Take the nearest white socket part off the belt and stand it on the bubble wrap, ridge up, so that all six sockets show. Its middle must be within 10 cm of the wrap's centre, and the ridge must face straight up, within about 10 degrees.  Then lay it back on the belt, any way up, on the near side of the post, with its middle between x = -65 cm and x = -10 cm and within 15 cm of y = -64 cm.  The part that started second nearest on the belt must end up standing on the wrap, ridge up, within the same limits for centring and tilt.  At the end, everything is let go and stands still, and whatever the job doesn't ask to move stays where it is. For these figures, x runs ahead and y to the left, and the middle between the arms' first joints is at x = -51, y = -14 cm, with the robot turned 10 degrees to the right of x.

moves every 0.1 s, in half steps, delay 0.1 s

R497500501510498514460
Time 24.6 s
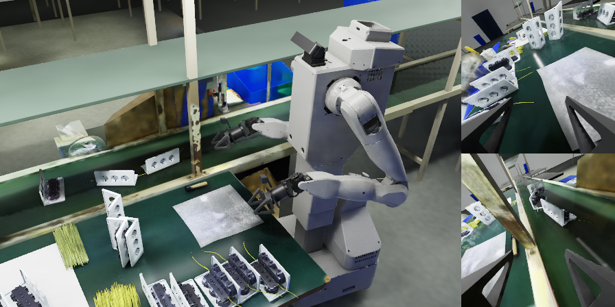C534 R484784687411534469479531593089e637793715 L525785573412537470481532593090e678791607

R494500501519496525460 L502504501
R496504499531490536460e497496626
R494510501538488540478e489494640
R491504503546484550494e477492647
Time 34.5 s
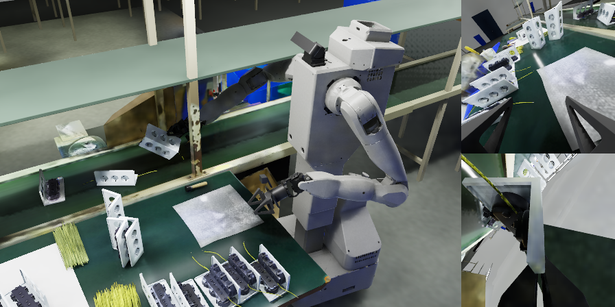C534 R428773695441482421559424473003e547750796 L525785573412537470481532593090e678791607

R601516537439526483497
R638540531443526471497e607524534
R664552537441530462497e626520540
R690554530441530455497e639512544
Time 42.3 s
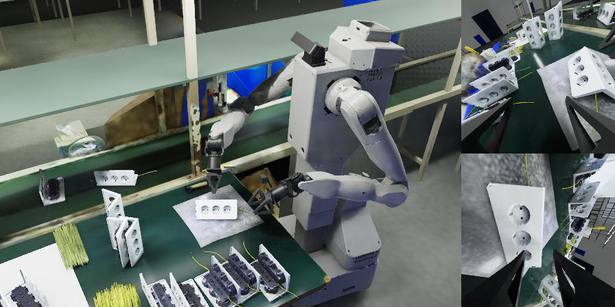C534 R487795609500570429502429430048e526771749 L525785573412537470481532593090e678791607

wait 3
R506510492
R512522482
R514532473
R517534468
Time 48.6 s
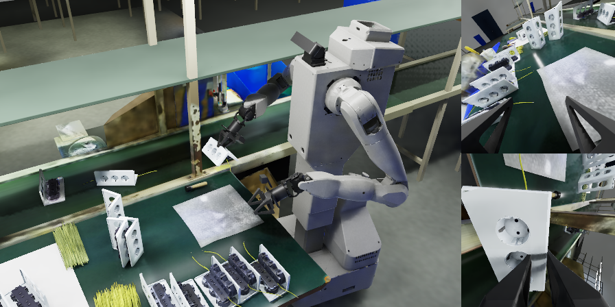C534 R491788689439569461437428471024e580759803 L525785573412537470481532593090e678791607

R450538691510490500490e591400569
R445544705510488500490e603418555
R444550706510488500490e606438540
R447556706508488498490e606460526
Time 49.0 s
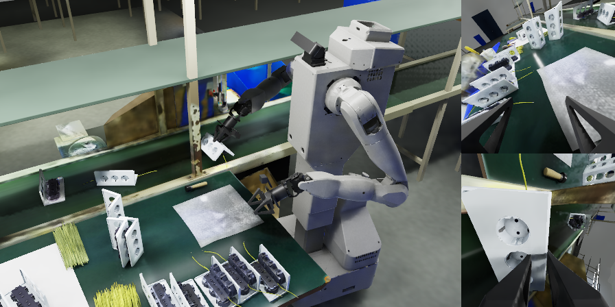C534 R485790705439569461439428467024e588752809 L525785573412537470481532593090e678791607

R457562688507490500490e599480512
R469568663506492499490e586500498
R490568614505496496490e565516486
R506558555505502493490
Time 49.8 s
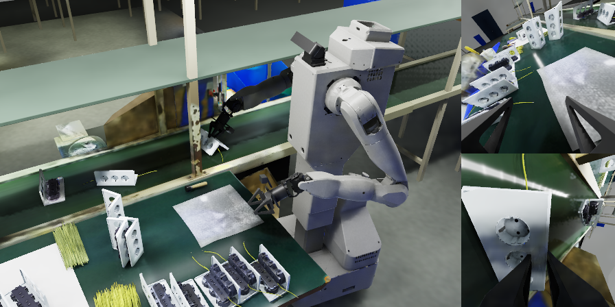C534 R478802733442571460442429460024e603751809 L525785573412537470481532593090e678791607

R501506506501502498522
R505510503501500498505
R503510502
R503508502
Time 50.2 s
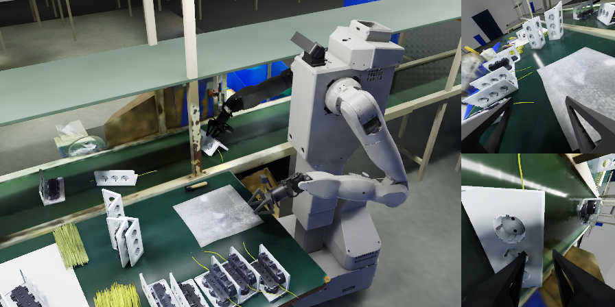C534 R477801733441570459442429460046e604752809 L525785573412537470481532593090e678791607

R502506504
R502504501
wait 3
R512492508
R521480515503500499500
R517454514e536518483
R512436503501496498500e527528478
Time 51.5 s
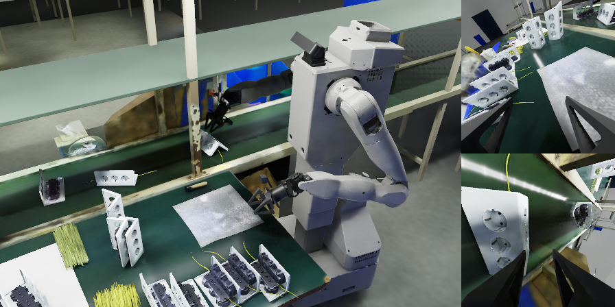C534 R474789731444571458445430455044e599755807 L525785573412537470481532593090e678791607

R422462459503490507492e398488503
R433468464504492505500
R433470467503492507500
R433470467503490507500
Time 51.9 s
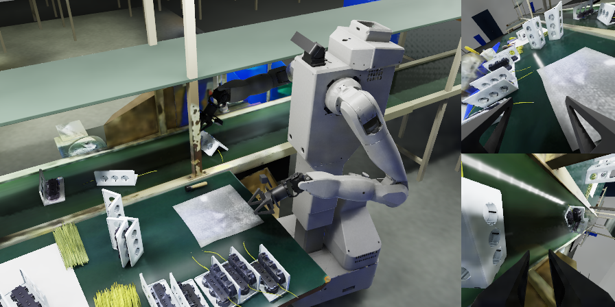C534 R461784723445571455450430450033e581753807 L525785573412537470481532593090e678791607

R439476468501492506500
R443474471501492506500
R453472477501494506500
R454478478502494504500
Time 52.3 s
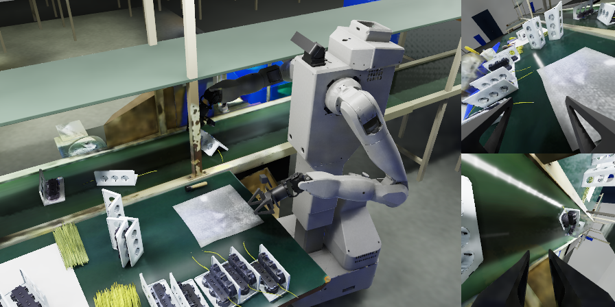C534 R451782717447570453454429446033e568751806 L525785573412537470481532593090e678791607

R454484476502492504500
R456486475502494504500
R450480478503494507500
R449482472503492507500
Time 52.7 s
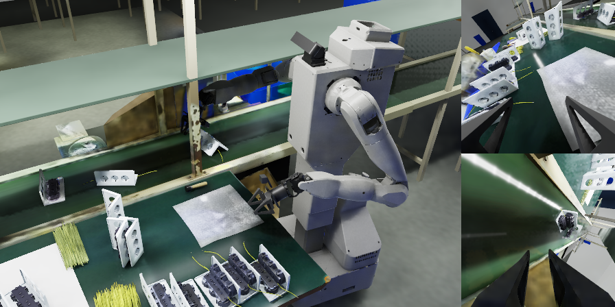C534 R444782712448571452458430442033e560751803 L525785573412537470481532593090e678791607

R455484474501494506500
R453486473501494506500
R449488468501492506500
R459490475502496504500
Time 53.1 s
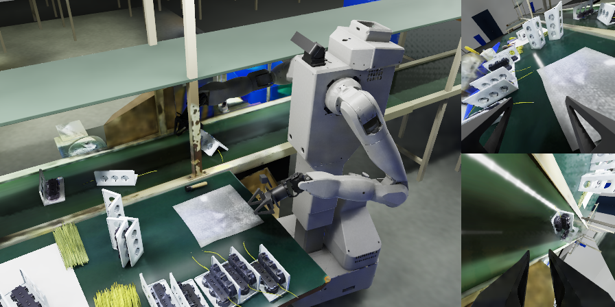C534 R436781707449570451463430439033e552754797 L525785573412537470481532593090e678791607

R457486471501494506500
R452490465504490505500
R436494459505490506500
R439486451503490507500
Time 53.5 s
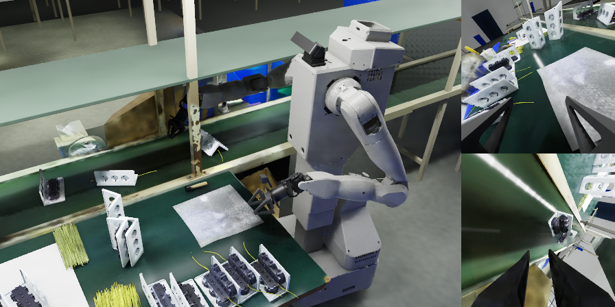C534 R428782702450571451468432434033e544758789 L525785573412537470481532593090e678791607

R437484447504490508500
R443488456505492506500
R439488451508490506500
R447488454508490506500
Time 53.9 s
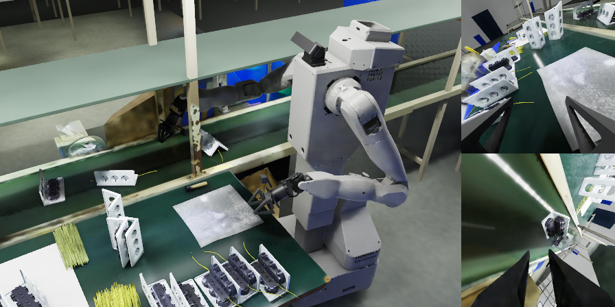C534 R417783693451572451475434429033e534761777 L525785573412537470481532593090e678791607

R440486447510490507500
R449486451510492507500
R434484431518488510500
R418482410525484512500
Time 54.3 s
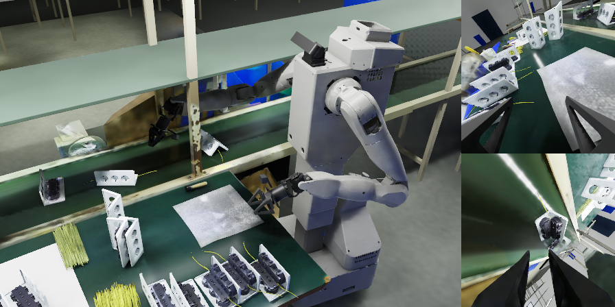C534 R407783684452574454483440422033e524760765 L525785573412537470481532593090e678791607

R403478393533484513500e404456374
R400470376536484515500e400440359
R401470379538484516500e404432357
R399472382540486515500e410424352
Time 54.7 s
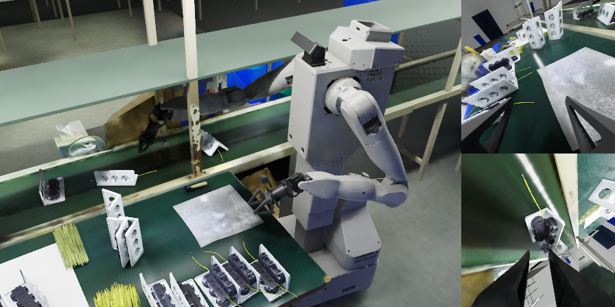C534 R396784671451579463492454412033e513756749 L525785573412537470481532593090e678791607

R408480394534488514500e423426361
R418484403530490513500e436430370
R436490427520494509500e453444398
R456494451511498505500e471458429
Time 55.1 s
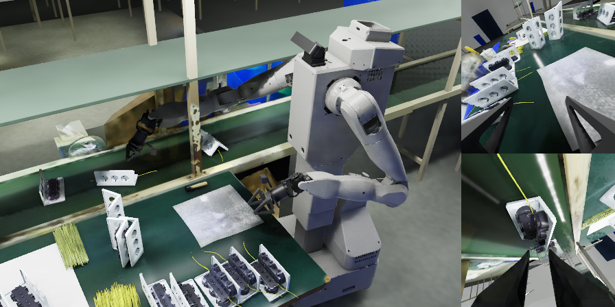C534 R383785657448582474500470405033e503748732 L525785573412537470481532593090e678791607

R479490478
R490490500
R494500513
R497502512
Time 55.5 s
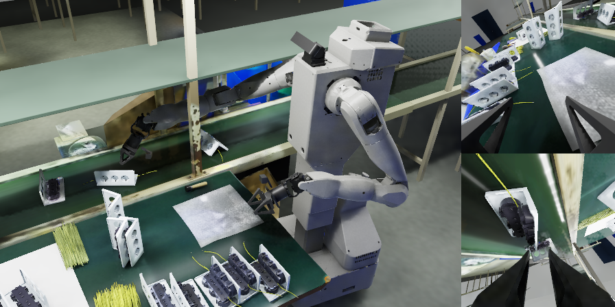C534 R380783651447581476502472404033e500743723 L525785573412537470481532593090e678791607

R498498506
R499500504
hold
hold
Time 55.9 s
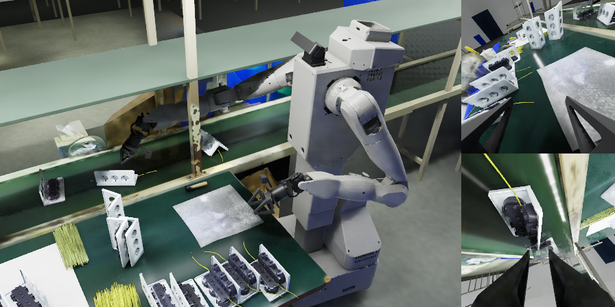C534 R379783652447581476501473404033e500743724 L525785573412537470481532593090e678791607

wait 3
R499508494494500501500
R499516487490500500500
R499526487490500500500
R497530491493502500500
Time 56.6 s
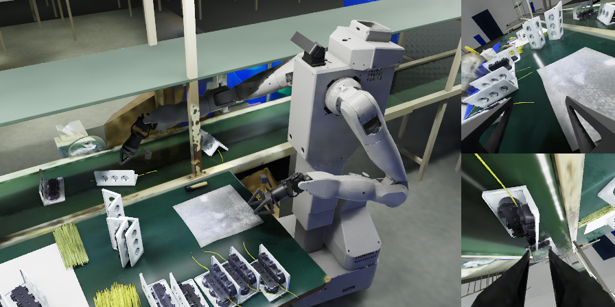C534 R379785651446580473501468405033e500744724 L525785573412537470481532593090e678791607

R497524491
R497516486
R496510488
R494508491
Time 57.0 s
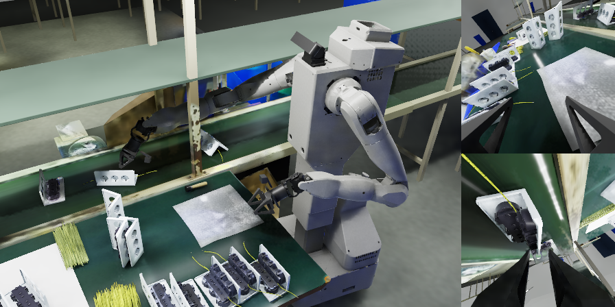C534 R378789651446579471500466406033e500745722 L525785573412537470481532593090e678791607

R494508491
R494506491e493486493
R497498491e494486498
R496490495
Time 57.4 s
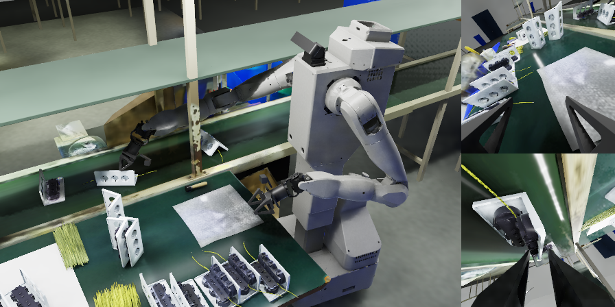C534 R378793650447580472500467406033e500744721 L525785573412537470481532593090e678791607

R494490498
R494492501
R496492499
R497494498
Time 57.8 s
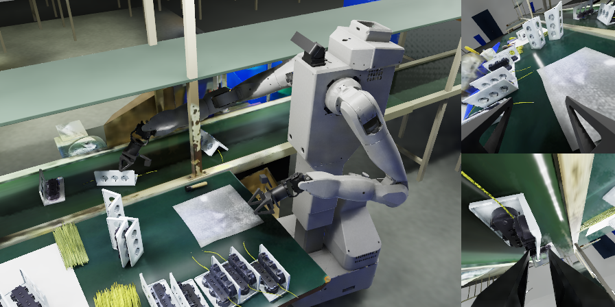C534 R378792649447580472500466406033e500744720 L525785573412537470481532593090e678791607

R498494499
hold
hold
hold
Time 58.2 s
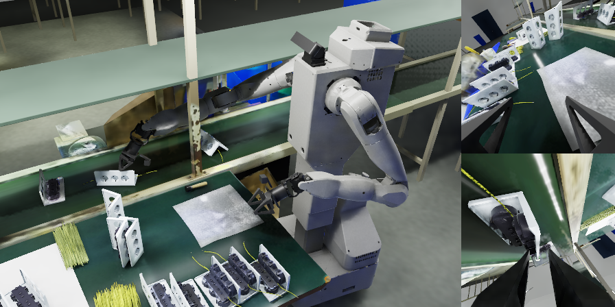C534 R377792649447580471500466406033e500743720 L525785573412537470481532593090e678791607

R494504501
R491506499
R488508499
R488510492498498499500
R493514486
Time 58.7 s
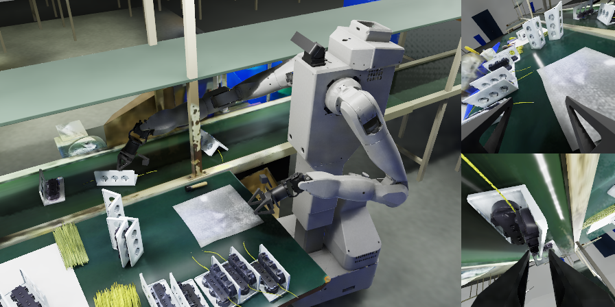C534 R375792650446579471499465406033e499742719 L525785573412537470481532593090e678791607

R495514487
R496512488
R497510491
R498506492
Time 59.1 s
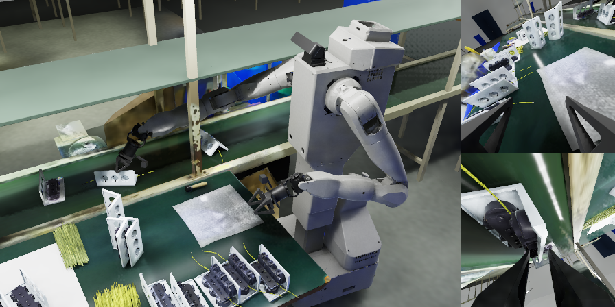C534 R373795649447579470500465406033e499741715 L525785573412537470481532593090e678791607

R499504494
R499510497500500500481
R501518498500500500481
R504516498503500499475
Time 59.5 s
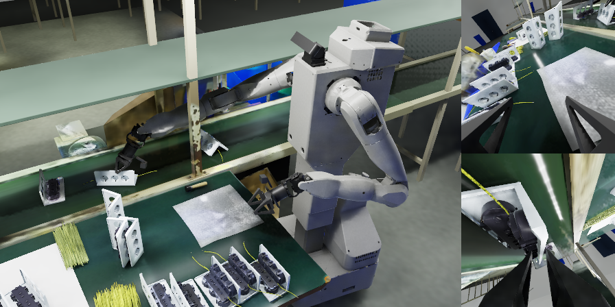C534 R372795649446579470500464407018e499741713 L525785573412537470481532593090e678791607

R504512498503498499487
R503508499503500499492
R503508502501500498492
R503508502501500498492
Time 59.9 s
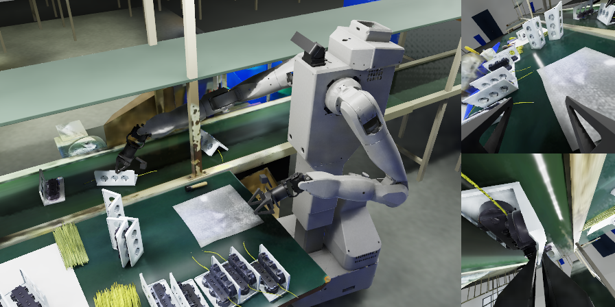C534 R372796648446579470500465406008e499741713 L525785573412537470481532593090e678791607

R503494507
R503482514
R501460523
R500446532
R500436532497500501494e492480558
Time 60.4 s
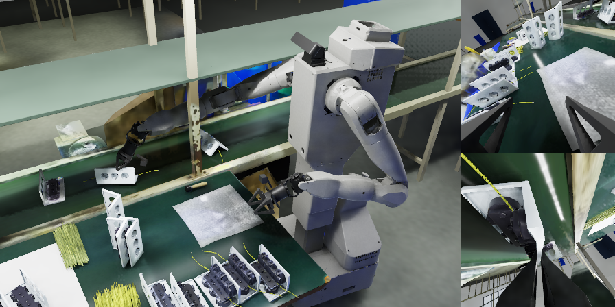C534 R373792651447580472500467406005e498740717 L525785573412537470481532593090e678791607

R499432526e490476554
R495442518
R490446510
R495462497
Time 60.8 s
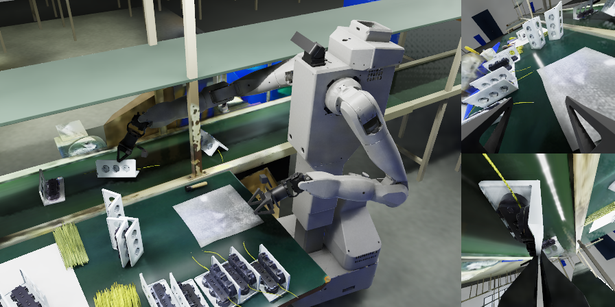C534 R374785658448581473499467406003e497738725 L525785573412537470481532593090e678791607

R497478493
R498486492
R498486492
R498486492
R498486492
R497488493
R499490494
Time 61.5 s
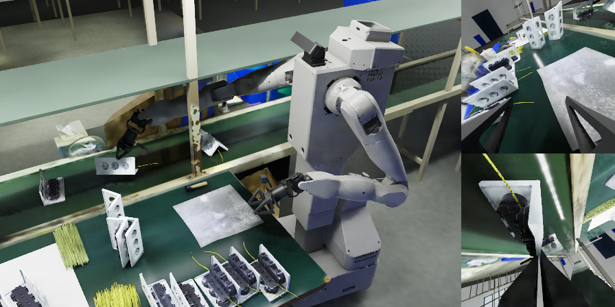C534 R373782658447580472499467406003e497737726 L525785573412537470481532593090e678791607

R498492496
hold
hold
hold
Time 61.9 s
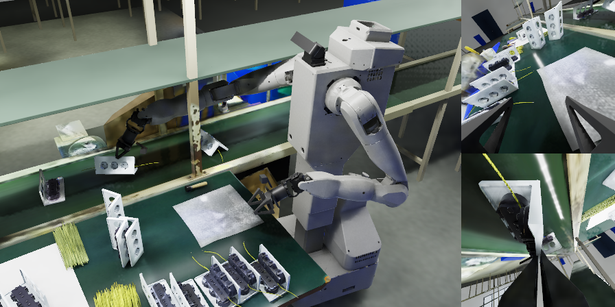C534 R373781657447580471500466406003e497738727 L525785573412537470481532593090e678791607

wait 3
R526498522483504503497
R552496545468508507497
R568502568463510509497e559562651
R563526592473512504497e564556640
R567532589473512504497e569550629
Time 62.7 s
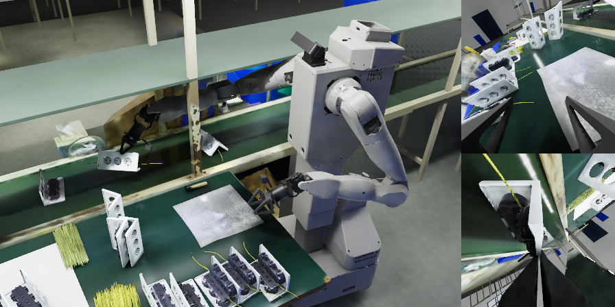C534 R380775659441569458499448415003e503743741 L525785573412537470481532593090e678791607

R563518564475510505497
R563510550474510506497
R561502542474508506497
R565508547474508506497
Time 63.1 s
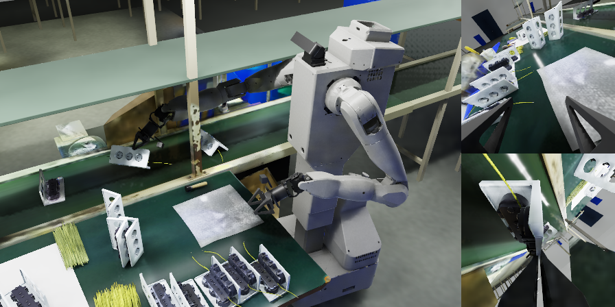C534 R391777671435558451495432426003e515751762 L525785573412537470481532593090e678791607

R561514556477510506497
R563512557477512506497
R566512549478510504497
R567510543478510504497
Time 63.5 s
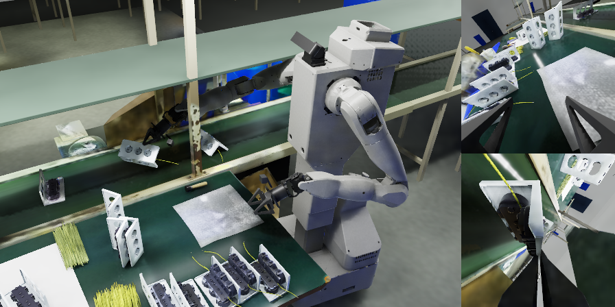C534 R402776680428545447494420441003e527754776 L525785573412537470481532593090e678791607

R566510545478510504497
R566512542478510504497
R567512543479512505497
R566512538482510505497
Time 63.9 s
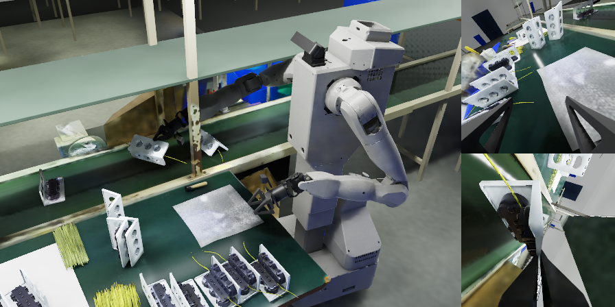C534 R413776687422532446493410456003e538753788 L525785573412537470481532593090e678791607

R567510536482510505497
R548510525489506502497
R548510525489506502497
R554500527483510503497
